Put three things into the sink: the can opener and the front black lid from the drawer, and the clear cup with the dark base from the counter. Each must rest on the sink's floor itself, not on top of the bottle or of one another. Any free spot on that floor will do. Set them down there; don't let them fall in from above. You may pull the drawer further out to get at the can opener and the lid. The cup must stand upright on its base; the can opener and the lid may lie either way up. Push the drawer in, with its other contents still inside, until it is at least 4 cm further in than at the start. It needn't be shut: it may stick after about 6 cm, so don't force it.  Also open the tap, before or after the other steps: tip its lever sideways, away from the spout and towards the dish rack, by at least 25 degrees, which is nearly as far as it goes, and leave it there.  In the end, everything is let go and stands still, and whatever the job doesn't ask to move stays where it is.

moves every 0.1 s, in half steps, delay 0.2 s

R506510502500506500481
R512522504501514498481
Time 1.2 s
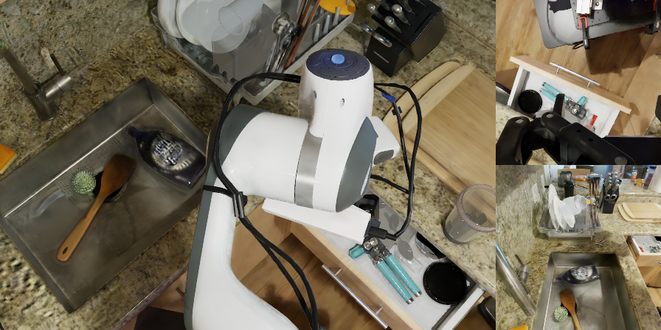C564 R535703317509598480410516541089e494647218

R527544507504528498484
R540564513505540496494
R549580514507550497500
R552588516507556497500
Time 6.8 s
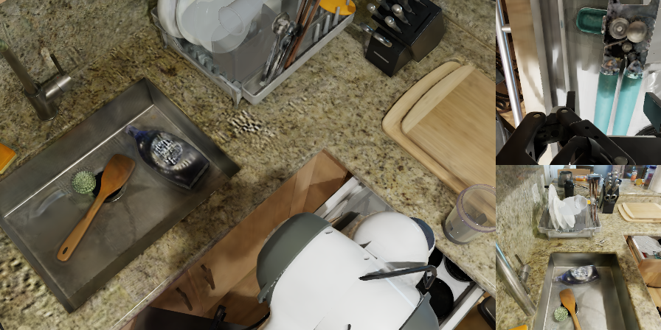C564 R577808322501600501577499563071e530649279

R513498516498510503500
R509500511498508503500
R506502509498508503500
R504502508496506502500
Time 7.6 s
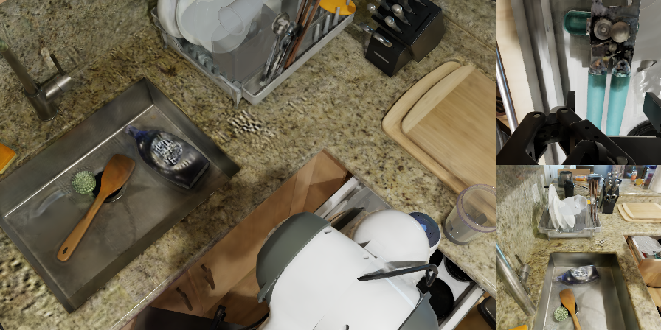C564 R579806324500600501580499560071e530649279

R504504501
hold
hold
hold
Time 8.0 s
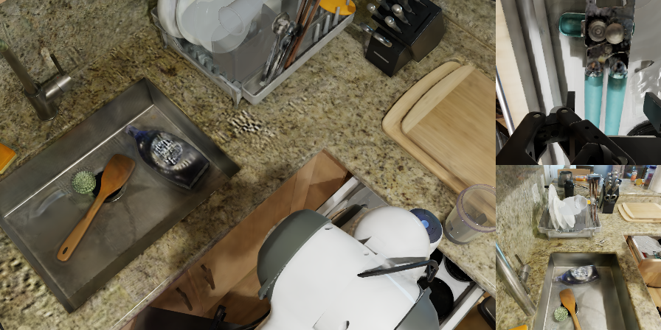C564 R580807325500600500581500559071e530649280

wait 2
R500518500500496500500
R502540504500494500500
R504556505501492498500
R506568509503490499500
R508564510504492498500
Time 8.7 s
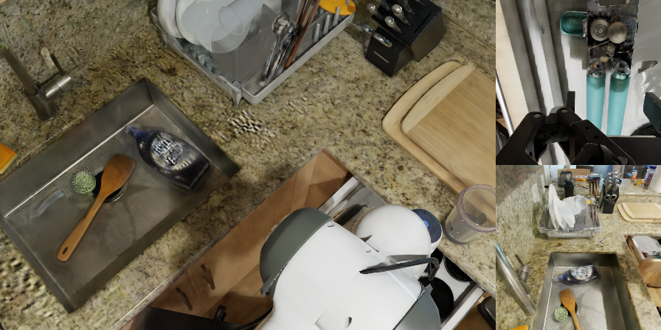C564 R579810324499600498581502559071e532651282

R509556508504494498500
R512538508506496499500
R509520508506496499500
R509508508506496499500
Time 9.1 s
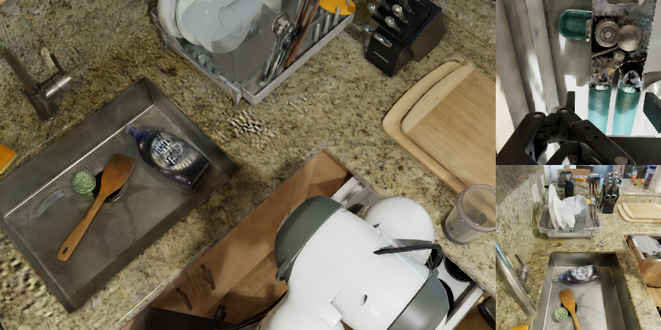C564 R579818324499600497580502560071e536655287

R509502508507496497500
R507500507507496497460
R505502506507496497460
R503502502506496499460
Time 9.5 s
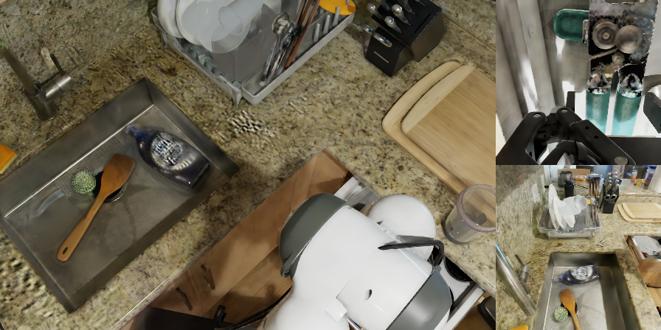C564 R580819325499600498580502560068e537657288

R501502498503496499460
R498502496500498500460
R498502496500500500460
R497502498500500500460
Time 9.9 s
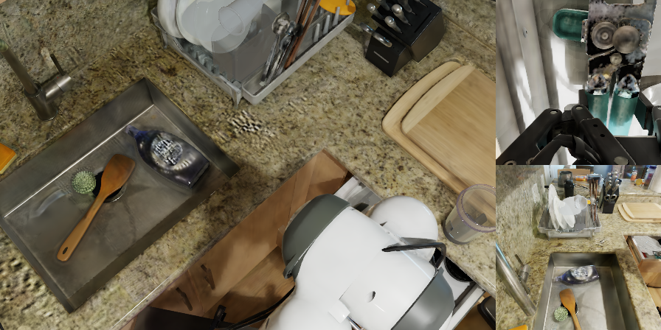C564 R581819326500600500579500562050e538657288

R497502498
R495502497
R495502497
R495502497
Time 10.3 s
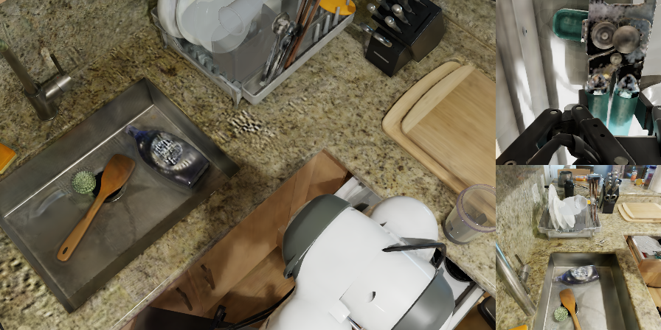C564 R581819326500600500579500562050e538656288

R495484497
R495464497
R494424498
R493382500
R485344507
R478318511
R474354506
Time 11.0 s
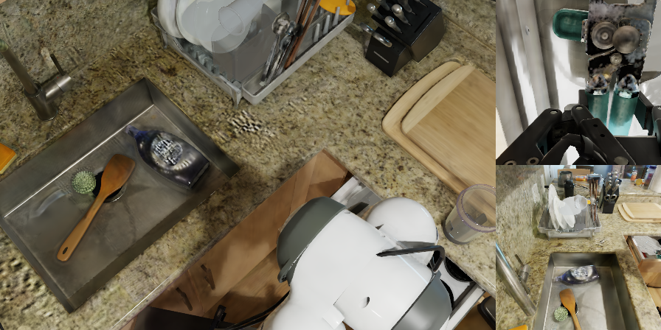C564 R581809327500600501578500563050e532651282

R469358503
R468364500
R472378498496504499490
R477386499496506499490
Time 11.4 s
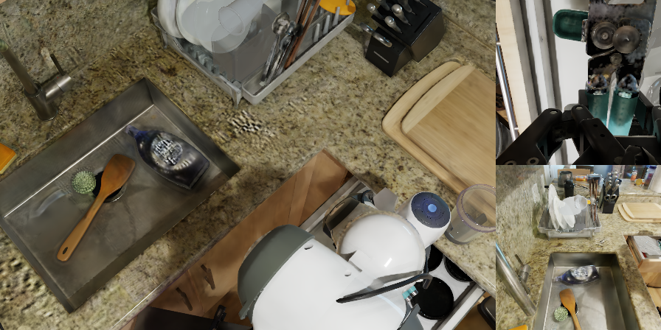C564 R579793330499600502577499564050e522644271

R483418493497506498490
R490444490497506498490
R492466487496506499490
R493478485494506498490
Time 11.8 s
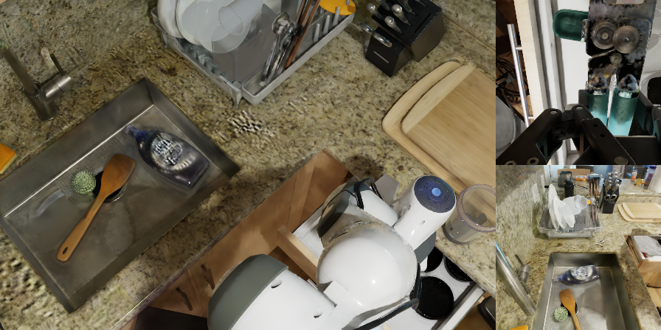C564 R577781332500600503577499563050e516641264

R495480487494504498490
R496480488494504498490
R496478492496504499490
R498482496
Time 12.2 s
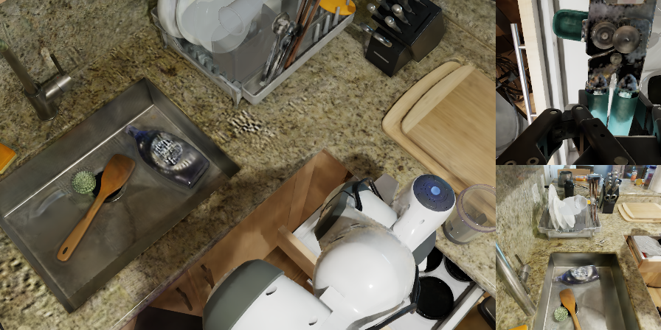C564 R576781330500600501577500563050e515641262

R499488497
R501496498
R503502499
R502504501
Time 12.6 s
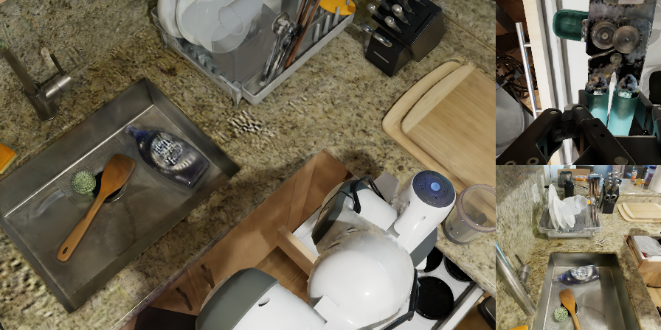C564 R576778330500600500578500562050e514641260

R500506500
R499506502
R502506501
R502504501
R503504502
R503504502
R503504502
R502502504
R504500505
R504498505
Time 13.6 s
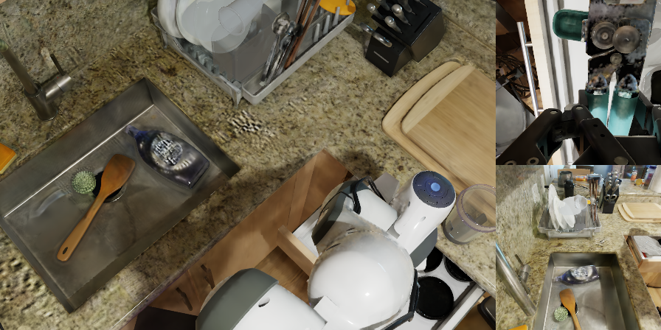C564 R576779329500600499579501562049e514641260

R504498505
R504498505
R494498515501496498490e499500504
R467500545501484498490e498502511
R419500585499466497490e494502523
R361502630499444497490e487504537
R298504659499424497490e480506550
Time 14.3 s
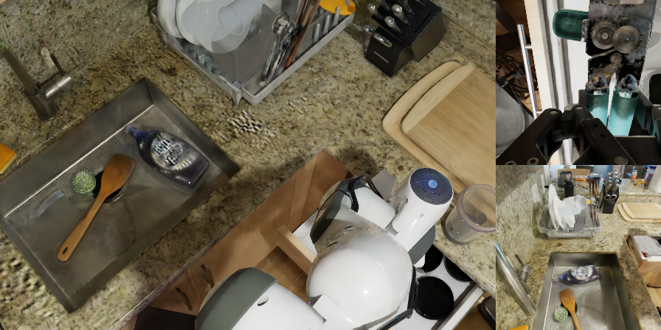C564 R572778334500600500575500566049e513641262

R339506620498440499490e484506540
R300506617498430499490e479508544
R252508609498420499490e470508547
R305506579498436499490e477508537
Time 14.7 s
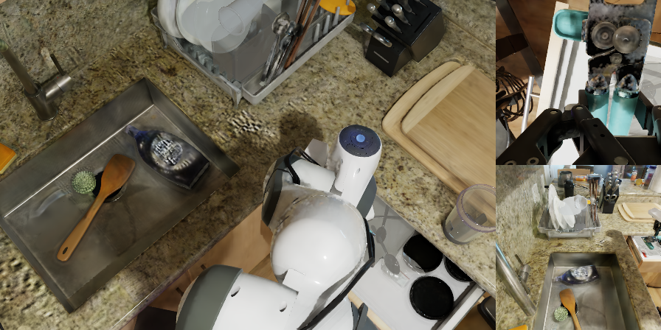C564 R540778356502600500545499589049e509641267

R241506569497422501490e464508538
R195506540497412501490e452510537
R263504523497430501490e462508530
R217504491497420501490e449510525
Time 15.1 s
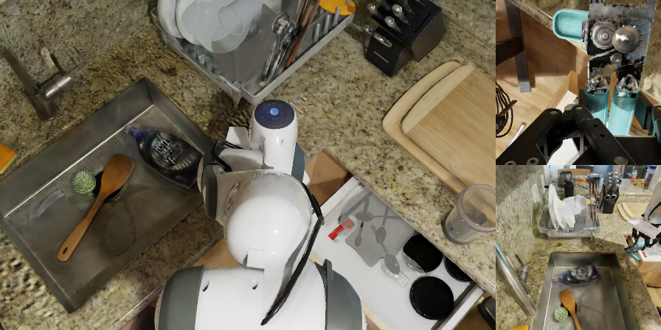C564 R505779367503600501512499599049e504642272

R200504453496414499490e440510520
R276504455496432499490e453508516
R256504421496428499490e446510511
R270502400496430499490e448510505
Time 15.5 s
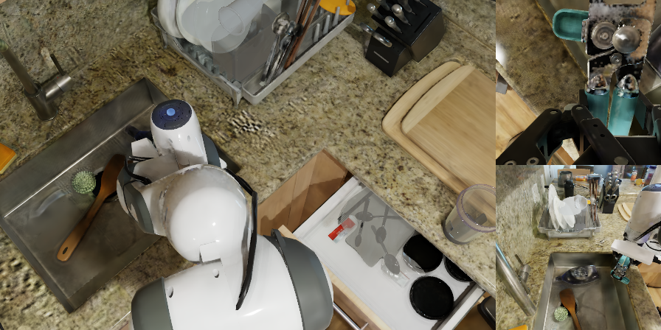C564 R459779363501600502472498596049e496643274

R276500381496428499490e447510502
R304500379494436501490e452510499
R367500408496452499490e467508499
R438500452497472498490e482504502
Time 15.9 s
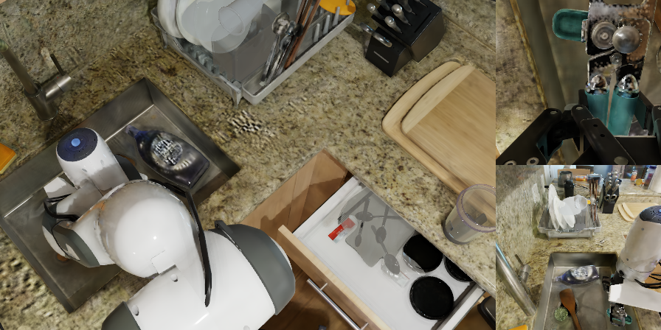C564 R423779346499600502442498581049e489645274

R486500488495484497490
R508500506495492497490
R512500508497494498490
R511500505497496498490
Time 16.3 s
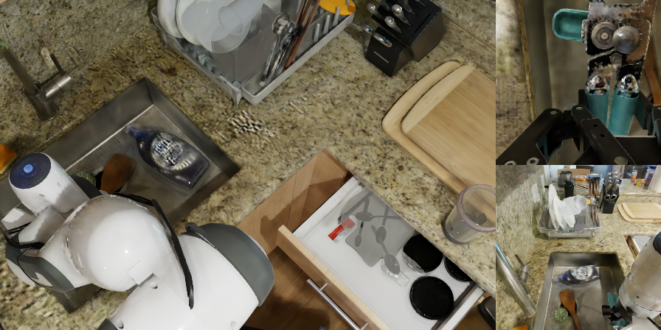C564 R414780340499600501434498575049e486645274

R509498504
R508498503
R504498501
hold
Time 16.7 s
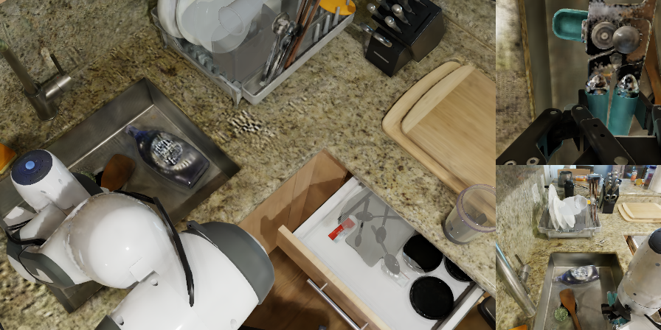C564 R415780340500600500432500574049e486645274

hold
hold
hold
R498518499
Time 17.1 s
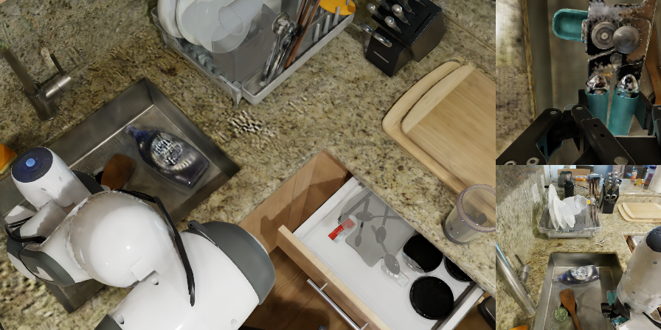C564 R416780340500600500432500573049e485646275

R499536497
R499564497
R497586501
R498590503
R498598503
R497600501506504502490
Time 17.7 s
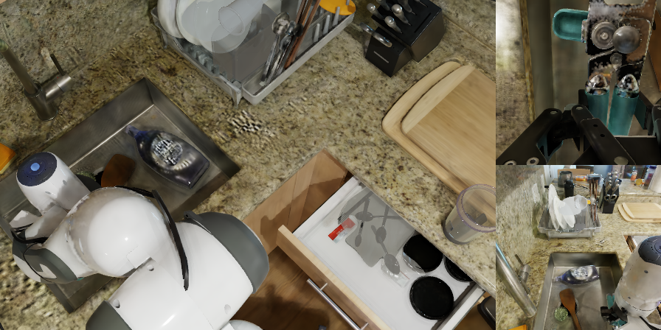C564 R416788340501600498431502572049e483648280

R496600499506504502490
R492602497505504503490
R491602496505504503490
R490598500505506503490
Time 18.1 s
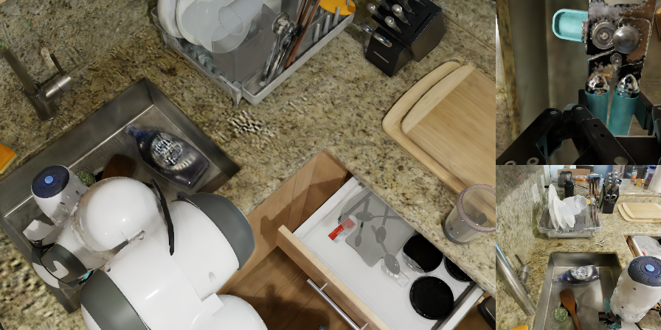C564 R417803340501600498430502572049e479654289

R489596502505506503490
R486594503505506503490
R486576503505504503490
R486560503506504502490
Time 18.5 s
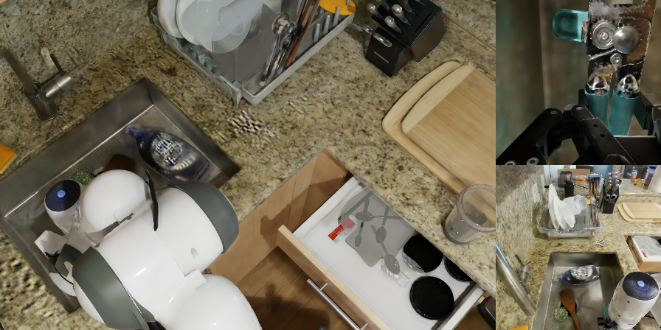C564 R418818339501600498431502572049e473662297

R486544503506504502490
R486534503506504502490
R486520503505504503490
R487512501505504503490
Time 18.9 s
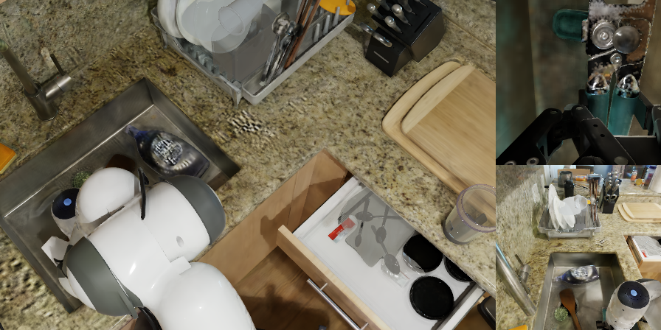C564 R418825339502600498431503572049e470667301

R489504502505504503490
R490500500505504503490
R491500499505504503519
R492500497505504503519
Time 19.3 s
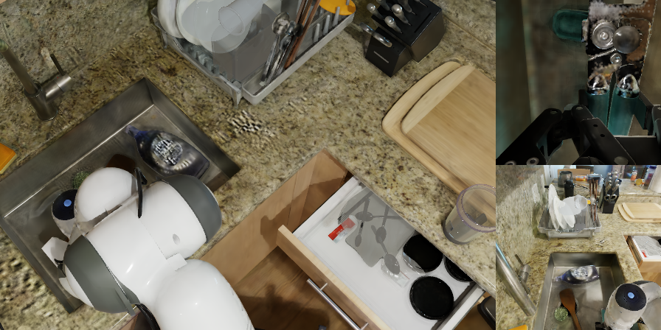C564 R417827340502600498431503572049e469668302

R495500497505504503519
R499502494503502502513
R503502492
R506502492
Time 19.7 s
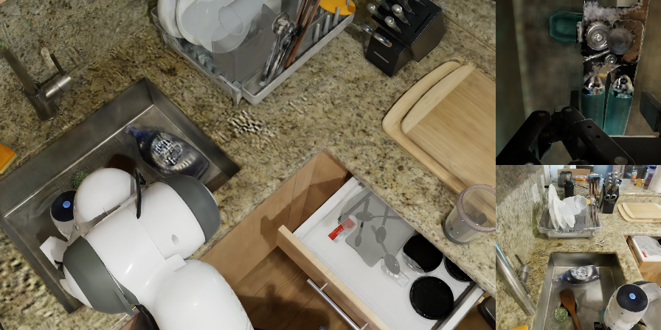C564 R415826341500600500432500573069e468668301

R507502493
R505500496
hold
hold
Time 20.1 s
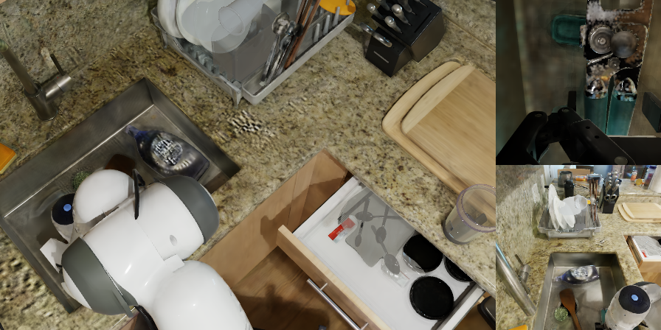C564 R416827340500600500432500573069e468668301

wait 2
R500478500
R500460500
R502422501
R507390500
R526364508497506498464
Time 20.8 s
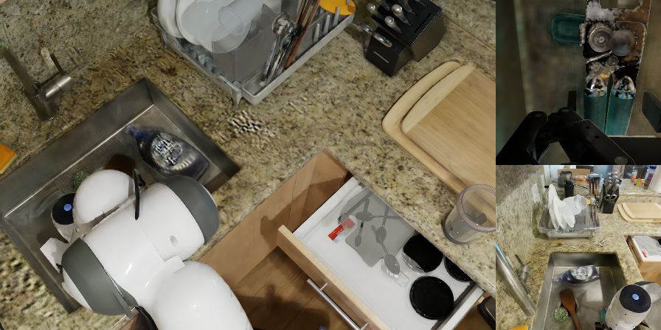C564 R415824341499600501432498573069e470666299

R545350516495510497464
R564352527495512497467
R577360533495514497476
R582370537494514498486
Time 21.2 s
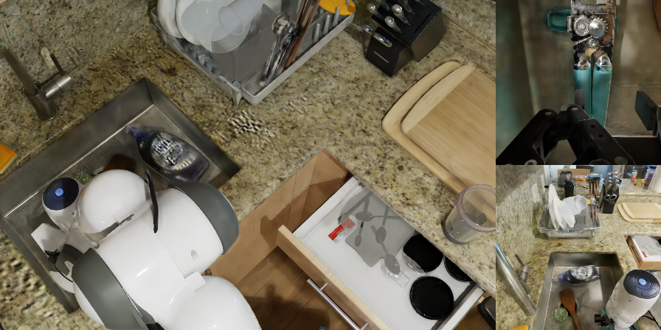C564 R418806345499600503436498577047e477657292

R580374536493514500500
R577376536493514500500
R573378536493516500500
R567380534493514500500
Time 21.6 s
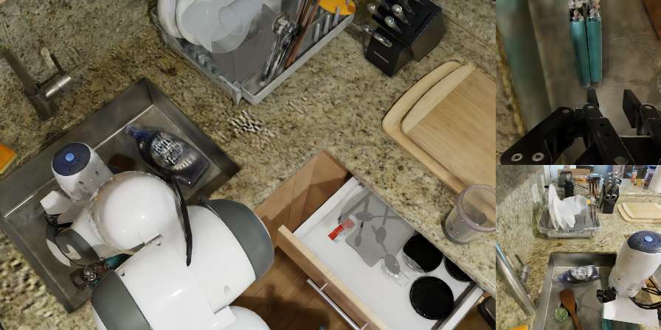C564 R431786355501600503445498584032e487647281

R561384535493514503500
R547402530493510503500
R536420522492506504500
R518450510491502503500
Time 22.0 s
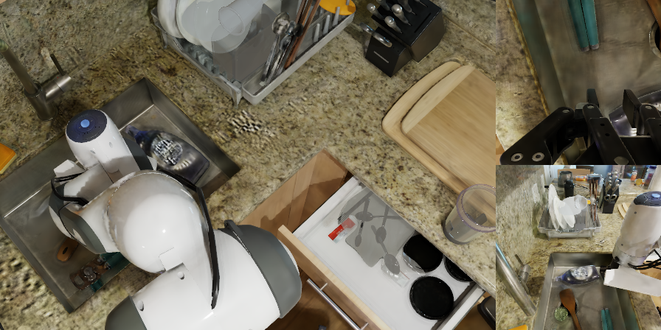C564 R440771361502600504453497588032e492644274

R503472499491498503500
R495488494491496503500
R491494492491496503500
R490494493491496503500
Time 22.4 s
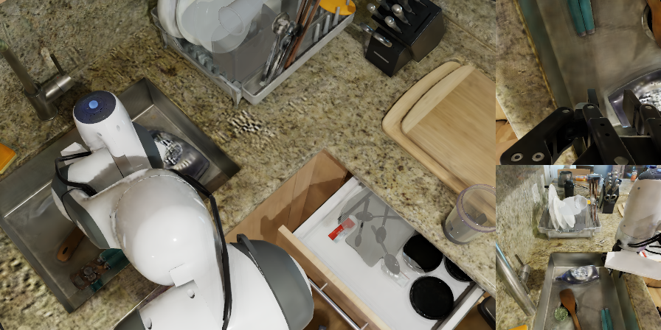C564 R443766363502600504455497589032e494643270

R490494493491496503500
R491494496492496504500
R493496500495496504500
R496500502
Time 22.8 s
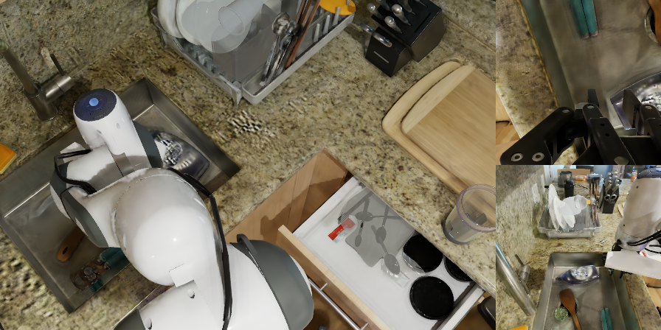C564 R443765362501600501454500589032e494643270

hold
R499504502
R497504501
hold
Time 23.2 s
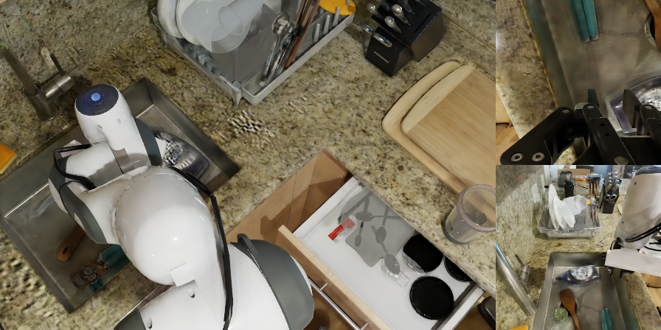C564 R442765362500600500453500588032e494643271

hold
hold
hold
hold
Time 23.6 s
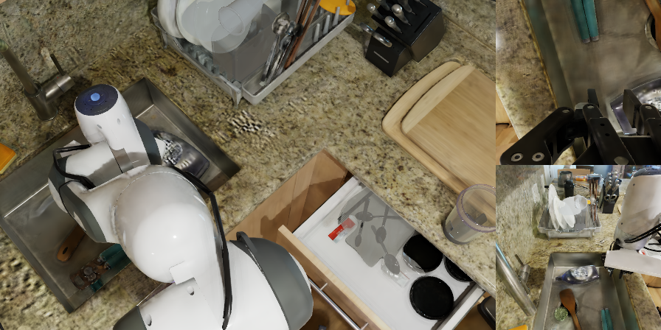C564 R442765362500600499453500588032e494643272

R518504510500504500500e503500502
R566518531499516502500e511502512
R640536561498530503500e522506528
R731560581498548506500e538508543
R693554565498538506500e531508536
R750572556500548507500e545510541
R806584529503562507500e561512542
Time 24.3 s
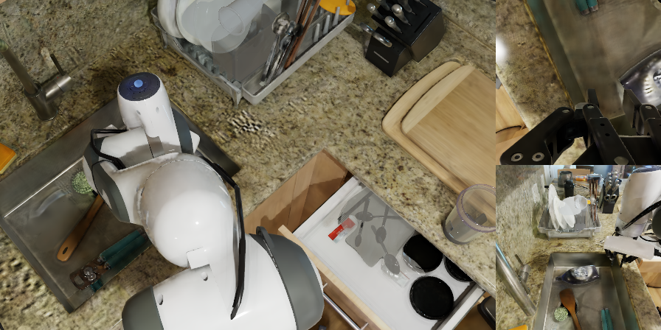C564 R472771373497600497473503596032e499644276

R739568512504550505500e548510529
R808580477505560503500e567512527
R701554473504540501500e544508513
R766568431506556499500e563510512
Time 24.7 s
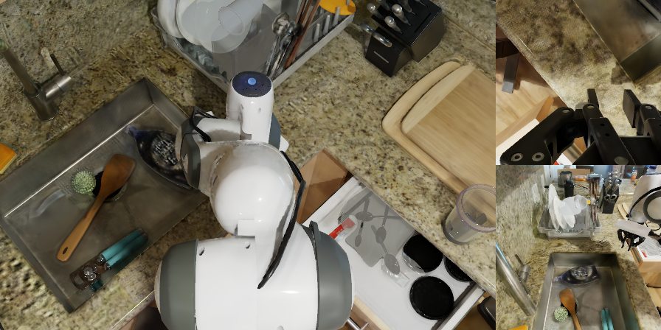C564 R510781376494600497499503600032e507646282

R822578372505570496500e583514506
R757564385505556496500e567510502
R782570328503562495500e579514494
R668546380503540495500e549508492
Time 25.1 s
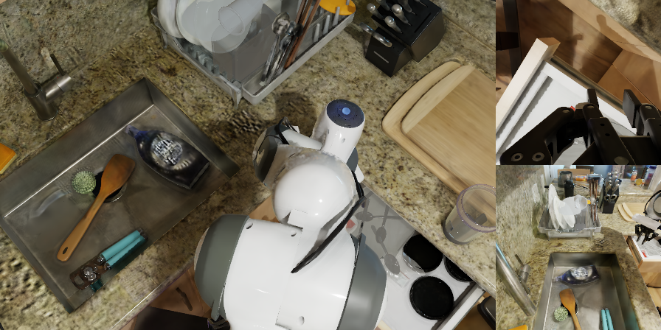C564 R554790363493600500530502595032e517648284

R686552332501550491500e558510487
R690554291500556490500e566512478
R643542329500544490500e550508481
R633540307498542492500e551508475
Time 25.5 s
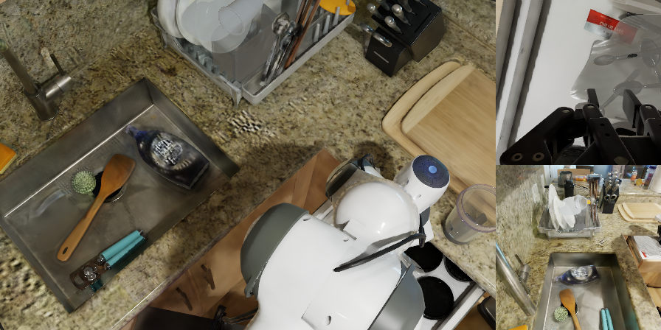C564 R585798339495600501554502584032e528650283

R598532330498536492500e540508477
R569524365498528492500e528504480
R539516415498518492500e515502489
R512508462500508493500
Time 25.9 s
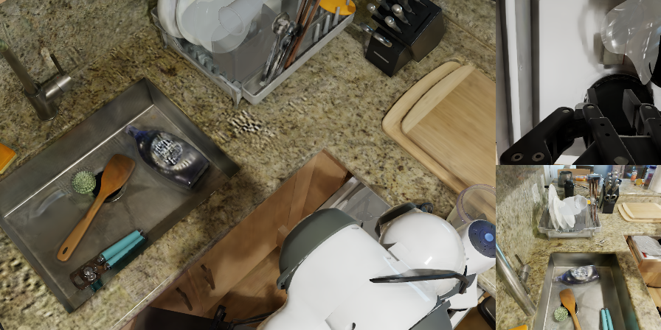C564 R605803311497600500571502570032e536651280

R497502493502502494500
R492500502
R493500500
R493500500
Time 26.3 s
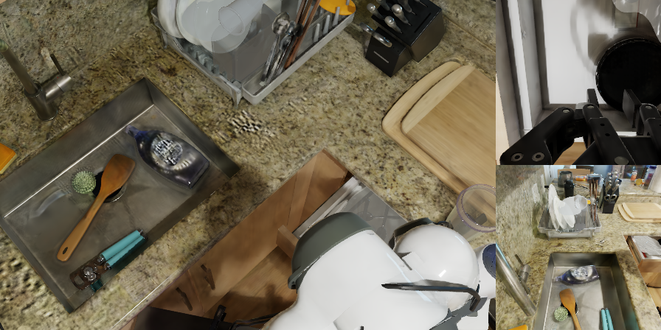C564 R607804307497600500574502568032e538652279

R493500500
R494498498
R497496498
R499494497
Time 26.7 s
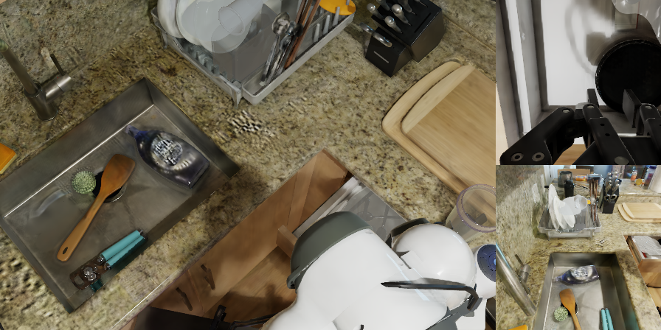C564 R606805307499600500573500568032e538652279

R501492498
R501492498
R498494499
hold
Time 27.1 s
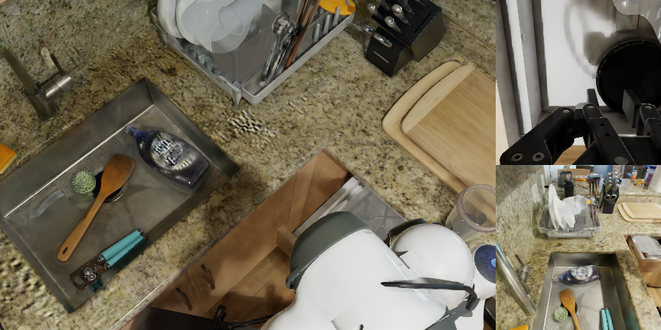C564 R607805307500600500574500568032e537652279

hold
hold
hold
hold
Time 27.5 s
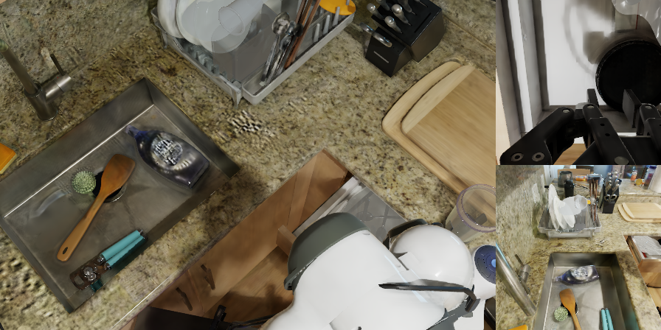C564 R606804307500600500574500568032e537651278

hold
R503518499
R503536499
R506564499
R509590501
R513592502
R517586504
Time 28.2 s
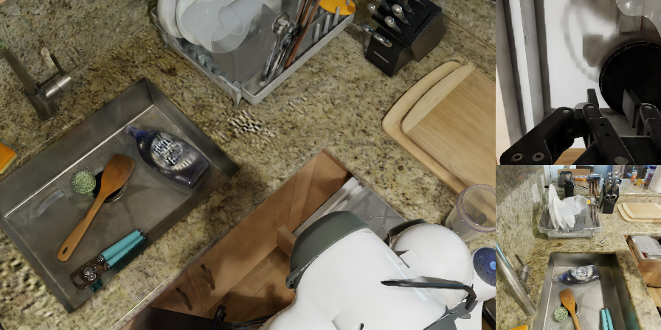C564 R605808306499600501574500567032e539653280

R520570506
R522556510
R521540512
R521528512
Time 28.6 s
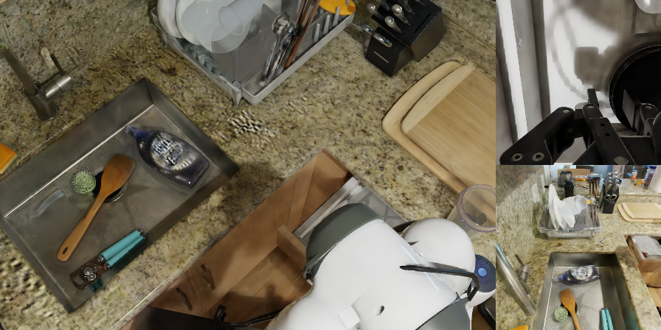C564 R604818305499600499574501568032e544658284

R519520511
R516518511
R515516510501500498468
R515516510501500498468
